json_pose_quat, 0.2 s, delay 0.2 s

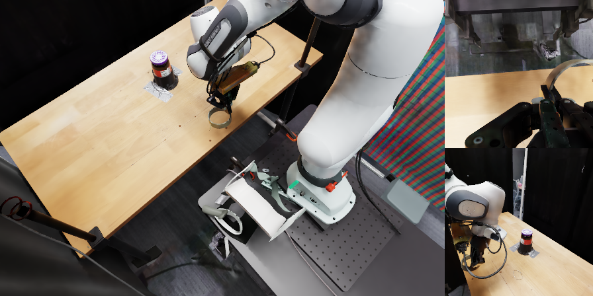R 346 51 90, -32 1 -95, 0 100 1, 5. Camera -88 427 913, 36 -29 -89, -64 -77 -1
{"arm": {"position": [0.346, 0.051, 0.090], "rotation": [0.162, 0.000, -0.987, -0.003], "gripper": 0.005}}

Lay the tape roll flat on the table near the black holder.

{"arm": {"position": [0.418, 0.058, 0.078], "rotation": [0.139, 0.000, -0.990, 0.000], "gripper": 0.000}}
